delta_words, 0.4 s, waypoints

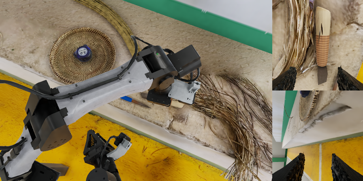R -132 702 94, -41 33 85, 38 91 -17, 36. L 88 666 224, 17 98 9, -27 13 -95, 53. Camera 749, 0 94 33, 100 0 0

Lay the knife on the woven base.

R tipaway 0 open 1 L right 2 down 69 ccw 1 close 1
